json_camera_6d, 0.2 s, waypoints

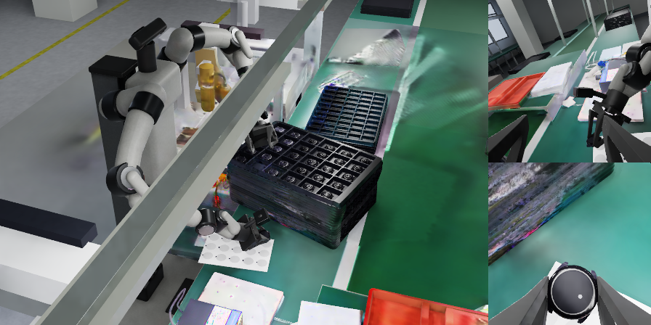R 63 239 1848, 71 19 68, 32 77 -55, 38. L 55 -49 1871, 0 56 -83, -94 28 20, 59. Camera 1327, 0 -83 -56
{"right": {"position": [0.063, 0.239, 1.848], "rotation": [0.629, -0.606, -0.487, 0.316, 0.772, -0.552], "gripper": 0.038}, "left": {"position": [0.055, -0.049, 1.871], "rotation": [-0.345, -0.777, -0.527, -0.939, 0.283, 0.198], "gripper": 0.059}}

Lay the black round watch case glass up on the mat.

{"right": {"position": [0.064, 0.242, 1.856], "rotation": [0.640, -0.641, -0.423, 0.304, 0.717, -0.627], "gripper": 0.033}, "left": {"position": [0.057, -0.047, 1.873], "rotation": [-0.337, -0.774, -0.535, -0.941, 0.277, 0.193], "gripper": 0.060}}
